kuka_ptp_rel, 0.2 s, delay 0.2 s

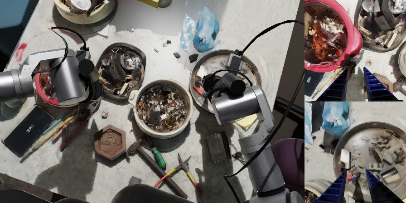R joints -50 -21 31 -74 -29 67 -52, 539 -73 78, 51 19 -84, 7 -98 -19, 44. L joints -54 75 -63 -111 68 71 21, 353 293 102, 15 6 -99, 26 -97 -2, 35. Camera 141 4 1126, 25 9 -96, 34 -94 0

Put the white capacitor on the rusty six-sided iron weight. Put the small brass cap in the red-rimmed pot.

R: PTP_REL {A1 0.15, A2 2.29, A3 0.06, A4 1.64, A5 3.17, A6 -2.13, A7 3.07}
R: GRIP(43.3)
L: PTP_REL {A1 0.51, A2 -0.99, A3 -1.04, A4 -1.31, A5 -1.95, A6 -1.14, A7 2.50}
L: GRIP(34.5)
